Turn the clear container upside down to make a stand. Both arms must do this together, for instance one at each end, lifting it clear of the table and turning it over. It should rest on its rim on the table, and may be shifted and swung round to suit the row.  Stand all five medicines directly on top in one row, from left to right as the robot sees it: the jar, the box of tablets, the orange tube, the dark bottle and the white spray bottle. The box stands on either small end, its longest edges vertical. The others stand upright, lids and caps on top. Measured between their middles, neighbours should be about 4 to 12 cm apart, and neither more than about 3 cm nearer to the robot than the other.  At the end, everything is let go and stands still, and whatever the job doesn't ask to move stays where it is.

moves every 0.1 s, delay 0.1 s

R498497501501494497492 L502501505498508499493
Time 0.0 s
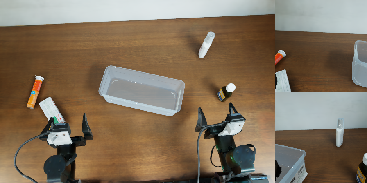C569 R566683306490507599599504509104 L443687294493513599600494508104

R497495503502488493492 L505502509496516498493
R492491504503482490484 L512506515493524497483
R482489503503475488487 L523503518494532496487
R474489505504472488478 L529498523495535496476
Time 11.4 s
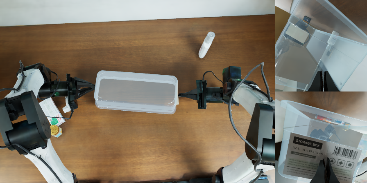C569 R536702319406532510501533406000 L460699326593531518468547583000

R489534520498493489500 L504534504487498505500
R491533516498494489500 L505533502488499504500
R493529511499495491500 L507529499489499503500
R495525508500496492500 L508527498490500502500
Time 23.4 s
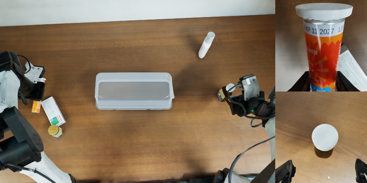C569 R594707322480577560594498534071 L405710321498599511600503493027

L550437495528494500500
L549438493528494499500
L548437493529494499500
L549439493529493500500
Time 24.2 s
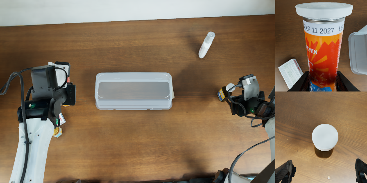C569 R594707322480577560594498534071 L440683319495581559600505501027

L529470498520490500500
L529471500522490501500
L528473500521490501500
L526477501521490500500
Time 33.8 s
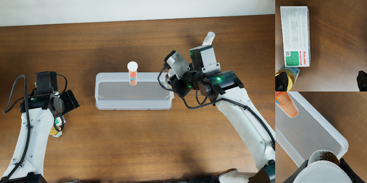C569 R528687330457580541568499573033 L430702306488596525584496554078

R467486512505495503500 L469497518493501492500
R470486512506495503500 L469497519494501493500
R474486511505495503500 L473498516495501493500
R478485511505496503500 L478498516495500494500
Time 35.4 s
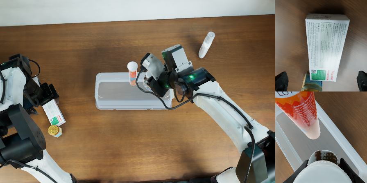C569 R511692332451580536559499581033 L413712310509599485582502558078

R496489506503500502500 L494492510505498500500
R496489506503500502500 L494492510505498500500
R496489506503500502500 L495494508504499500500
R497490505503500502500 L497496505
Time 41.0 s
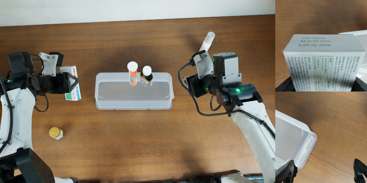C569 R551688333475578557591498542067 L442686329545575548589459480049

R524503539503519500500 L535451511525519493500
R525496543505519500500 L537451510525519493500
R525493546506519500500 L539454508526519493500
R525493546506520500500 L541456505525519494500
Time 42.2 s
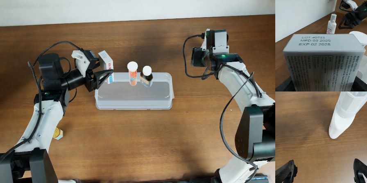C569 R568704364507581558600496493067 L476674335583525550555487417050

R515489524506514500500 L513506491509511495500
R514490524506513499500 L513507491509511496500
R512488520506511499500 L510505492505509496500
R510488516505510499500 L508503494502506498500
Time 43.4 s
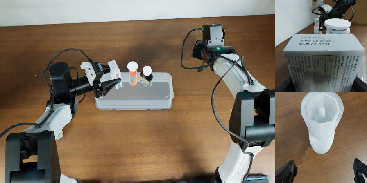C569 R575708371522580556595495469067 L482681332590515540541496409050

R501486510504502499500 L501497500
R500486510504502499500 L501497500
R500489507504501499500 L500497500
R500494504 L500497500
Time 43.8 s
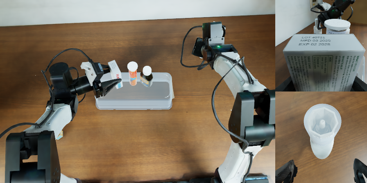C569 R575706372523578558594496467067 L482681332590514540541495409050

R501497502 L500497501
R500497502 L500498501
R500497502 L500498501
R500498502 L500498501
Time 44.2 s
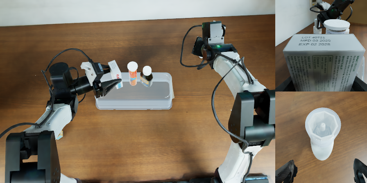C569 R575705373524578558594495467067 L483681332591514540541495409050

R500498501 L500498501
L500498501
hold
L500498501
R502505506 L500502500
R504512512500501500500 L500505500
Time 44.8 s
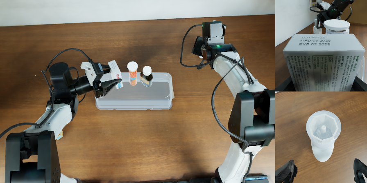C569 R575705373524577559594496467067 L483681332591514540541496409050

R506520518 L500510499
R508528519 L500515498
R508527517 L500518497
R510522514 L500520496
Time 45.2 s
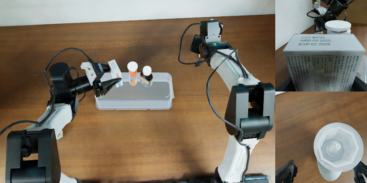C569 R575710379524577559594496467067 L482681332591513540541499409050

R510516511 L500519496
R508512509 L500517496
R506508505 L500514496
R504506502 L500511496
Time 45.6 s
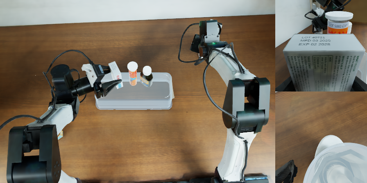C569 R576715382525577559594496466067 L482684332591513540541498409050

R504504501499499501495 L500510496498500500538
R504504501499499501495 L500510496498500500538
R504504501499499501491 L500511496497500500520
R504504501499499501491 L500509497
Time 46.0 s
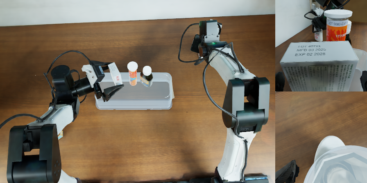C569 R576715383525577559594496466061 L483685332591513540541498409086

R503504501499500500491 L500504498
R502504500499500500491 L500502499
R500502500499500500491
R500501500499500500491
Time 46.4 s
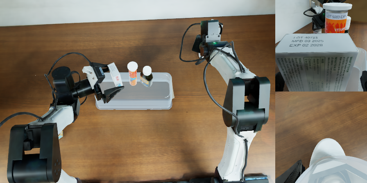C569 R577716383524577559594496466047 L483686331591514540541496409086

R500500500499500500491
R500501498499500500491
R500502498499500500491
R500502498499500500491
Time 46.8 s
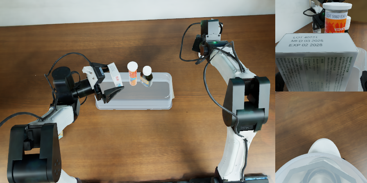C569 R577716383524577559594496466035 L483687331591514540541496409086

R500502498500500500491
R500502498500500500495
R500502498499500500495
R500496498499500500495 L490497496
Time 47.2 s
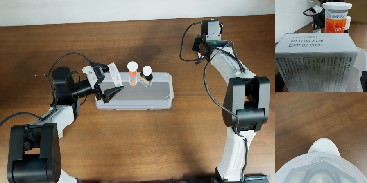C569 R577716383524577559594496466035 L483687331591514540541496409086

R499491498500500500506 L481494492
R499482497500498500500 L470491486499499501500
R498474497500495500500 L462483483501497503500
R494464491501491500500 L463480483500494507500
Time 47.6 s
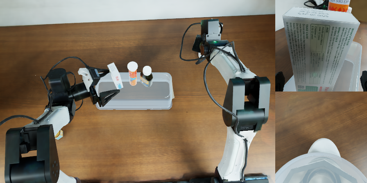C569 R577716383524578557594495467035 L477690328590518539542484411086

R491455487503487501500 L468482486499493510500
R488447482505484501500 L470483492499492513496
R486443478506483500500 L467484499500490516500
R485446474506483500500 L465486501499489517495
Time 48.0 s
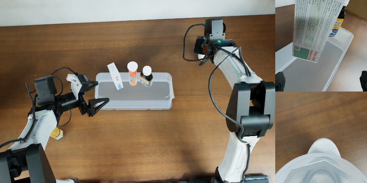C569 R575710378516581557598495479035 L468691318586531540550467420084

R484453472506483500500 L464489500497488518500
R482459469505482500500 L464491499495488518500
R481461468504482500500 L463492499493488518500
R479461468504482500500 L463493499492488517500
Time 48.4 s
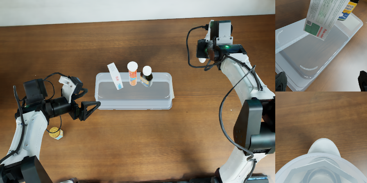C569 R571700369507580560600496495035 L459693313576549542562461432081

R477461469505482501500 L462495498491488517500
R474463469505482501500 L462495496490488517495
R472466468505481501500 L462495496490488517495
R468469469505481501500 L461495496489487517494
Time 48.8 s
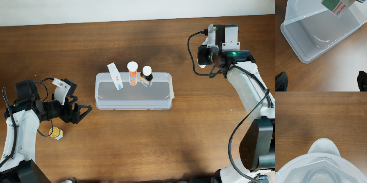C569 R566692359497580560599496510035 L451696308565566538574457448078

R464471469504481501500 L461496495488487517500
R462474470504481501500 L460496495487486517500
R461477471505481501500 L460498494486486516500
R461480472504481502500 L460500493485485516500
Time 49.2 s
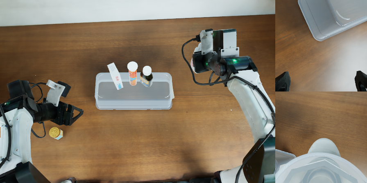C569 R557687351486580558596497527035 L442697303551580530584460464073

R460482472504481502500 L460503492483485515500
R458485474504482502500 L460504492482485515500
R457486475504482502500 L460504492482484516500
R459488476503482502500 L461504492483484516500
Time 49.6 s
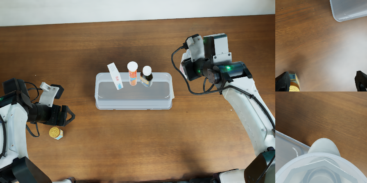C569 R544685344475580555590497544035 L434700298538591517592465483073

R463489477503483502500 L464504492483485515500
R474489482503487502500 L470500496489488512500
R477489484503487502500 L473500497489488512500
R479489485503488502500 L475499497489488512500
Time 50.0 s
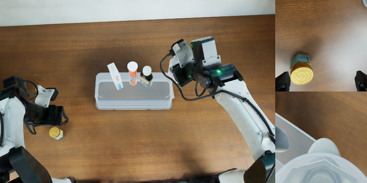C569 R534685340467580551582498557035 L427704294527596503596473500073

R479489485504488502500 L477499499490489512500
R480491486504489503500 L480500500490490512500
R483492487503491503500 L482499501491490511500
R484491489503492503500 L484499502491491510500
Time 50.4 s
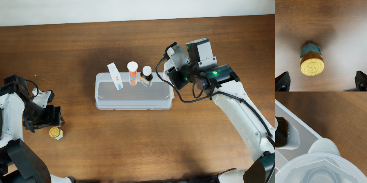C569 R530686337463580547577498564035 L423706292520598491597481512073

R485490490504493503500 L486498503493492510500
R487492492504495503500 L488498504492492510500
R489495493504496502500 L490499504490491511500
R491496493503497502500 L490500504490490512500
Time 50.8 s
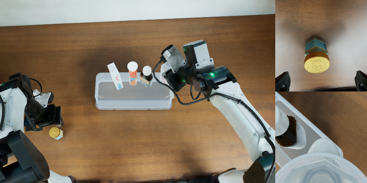C569 R527687336461580546574498568035 L422708290516597480597488521073

R493494494503498502500 L490498505494492510500
R494493495503498502500 L489494506498494508500
R495491496504498503500 L490492507501496506500
R495491496503498503500 L491493508502498505500
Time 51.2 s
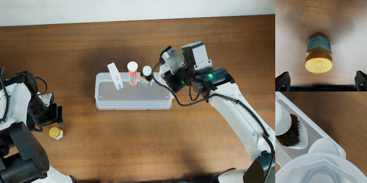C569 R526688335460580545573498568035 L422709290512595473596496527073

R495491495503498502500 L492493507502499504500
R495490495503498502500 L492493507502499504500
R495490495503498502500 L494494506502499503500
R496491497503499502500 L496497503
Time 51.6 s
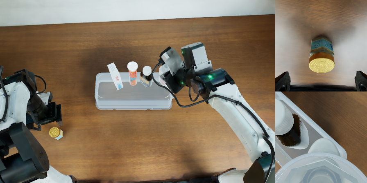C569 R526688335459579546573498569035 L420708291510596474596498528073

R498495499 L498498501
hold
hold
hold
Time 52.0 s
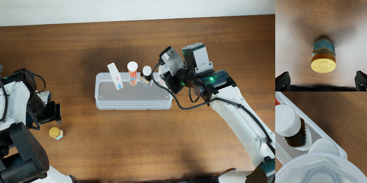C569 R525686334458578547572497569035 L420708291509596474596499529073

hold
R499503500500500500504 L501508496500504500500
R499506500 L503516492500508500500
R499509500 L505527485499511500500
R500510500 L508533478497513499500
R500510500 L508530479498511499500
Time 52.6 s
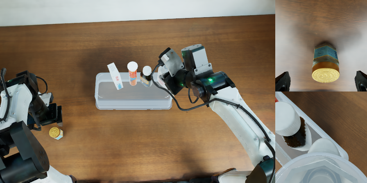C569 R525687334458577547572497569035 L420713291507597475597500524073

R500510500 L507526482498508499500
R500509500 L506520485498505499500
R500508500 L505516487498504499500
R500507500 L505511489498503498500
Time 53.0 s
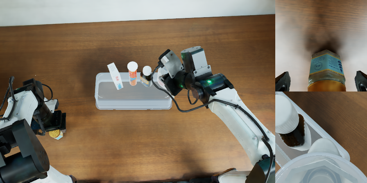C569 R525689334457577548572497569035 L420720288505597475598500519073

R500506500 L505508489498503498500
R500504500499500500514 L505507490498502498494
R500504500498501500513 L505506490498502498494
R501504500498501500508 L504506491498502499487
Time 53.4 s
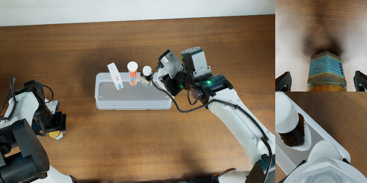C569 R524690334457577548572497570043 L421721287505597475598500518069

R501505500 L504506491498502499487
R501505500 L503504493498501499487
R501505500 L502502496499501499487
R501505500 L501501499500501500487
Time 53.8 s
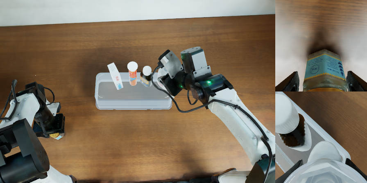C569 R524690334457576548572497570047 L421723285505596473599499517050

R501504500 L501500499500500500487
R501504500 L500500500500500500487
R501504500 L500500500500500500487
R501504500 L500500500500500500494
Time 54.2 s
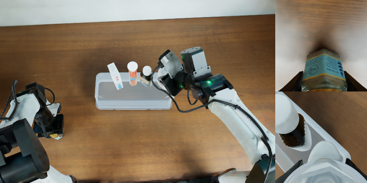C569 R524690334457577548572497569047 L422723285506596473599499516040

R501503500 L500500500500500500494
R504495497 L500489500500500500494
R508485493 L500480500500500500504
R513469489 L502469508501492500500
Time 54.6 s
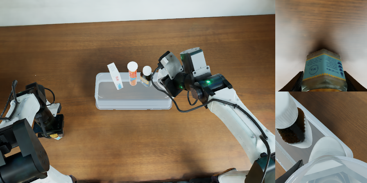C569 R525692333458579545572499569047 L422722284506596471599498516040

R515452487505499501500 L501462520504484502500
R516435486509499503500 L504460533507477503500
R514429482511498503500 L509460537507473503500
R506439476510498503500 L512464538506473502500
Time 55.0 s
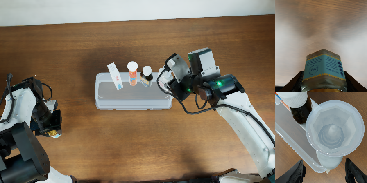C569 R530684325460582541573501568047 L423713286509595469596500528040

R499448473509498502500 L513469537505473501500
R496460476507499502500 L511477531503477500500
R508468479506500501500 L513480531502476500500
R524473481506501501500 L515479533501475499500
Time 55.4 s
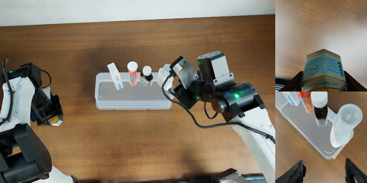C569 R531672316458580542571500570047 L427703295513596476588501548040

R523477487506501501500 L513482529502479499500
R522481505507499501500 L515482531502477499500
R521488519505497501500 L518480532500475499500
R518490527505497500500 L523478537501472499500
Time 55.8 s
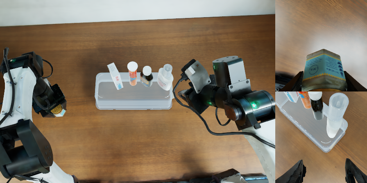C569 R539668313459579545574500567047 L431698303517596479577501564040

R512490527505496500500 L527478538501470499500
R504488517505495501500 L531481536501468498500
R501487510506496501500 L534483534500468498500
R499486505506496501500 L537487530499468498500
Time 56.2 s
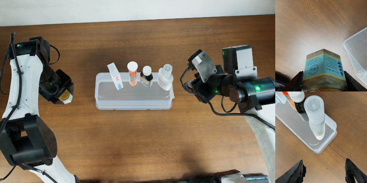C569 R543669320459580544574500568047 L439691313520597485559500581040

R500486504505497501500 L539489528499468498500
R500486504505498501500 L541493525499467498500
R501488504505498500500 L542495524499467498500
R500491502504499500500 L529496518499475498500
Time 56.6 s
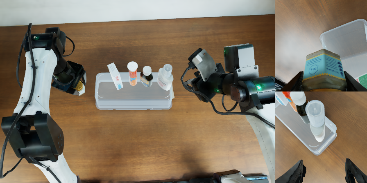C569 R543667321458579545572500569047 L452689320523597491535500594040

R501494501 L526497517499475497500
R501495501 L524498517500476498500
R500495501 L521498516500479498500
R500496500 L522498512499480498500
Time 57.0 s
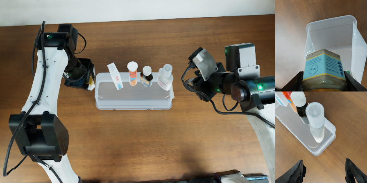C569 R543667321457578546572499570047 L460689325525597497514500599040

R500497500 L519499512500480498500
R500498499 L517500512500481498500
L514500507498484498500
L511503504498488498500
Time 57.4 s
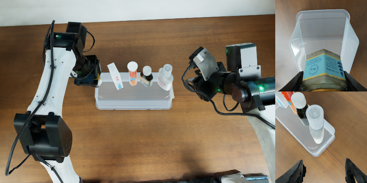C569 R543665321457577547572498570047 L465689328525597502498499600040

L509505504498492498500
L509508503498495498500
L508509502498497498500
L508510501498497498500
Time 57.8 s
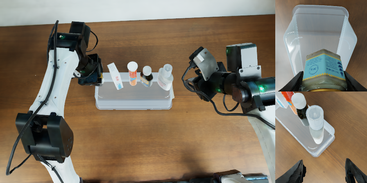C569 R543665321457577547572497570047 L467690329525597504491498600040

L506508500497498498500
L505506499497498498500
L504504500497498498500
L504504500497498498500
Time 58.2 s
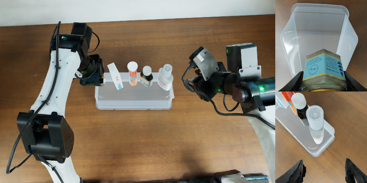C569 R543665321457577547572497570047 L468691330525597504491498600040

L504504500498499498500
L504504500498499498500
L504504500
L503503500
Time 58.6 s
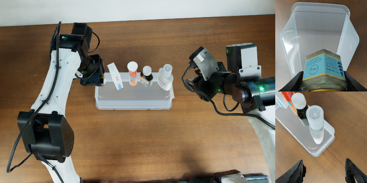C569 R543665321457577547572497570047 L469691330526597504490499599040

L502501500
hold
hold
hold
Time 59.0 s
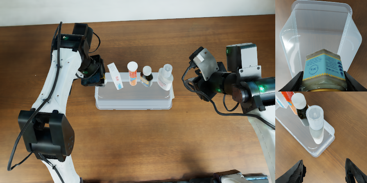C569 R543665321457577547572497570047 L469692329527596503489500599040

L500504500
L501509500
L501513499
L501514498
L501512498
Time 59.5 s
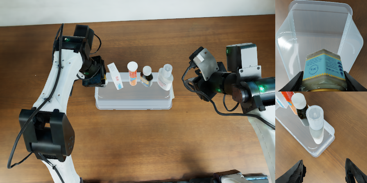C569 R543665321457577547572497570047 L470695330527596503489500599040

L500511498
L500507498
L499504498
L499502499500500501537
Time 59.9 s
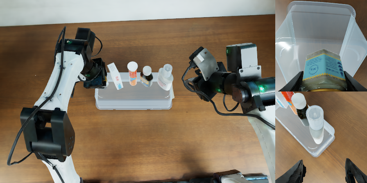C569 R543665321457577547572497570047 L470698330527596503489500599040

L499502499500500501537
L499501499500500501520
hold
L499501499
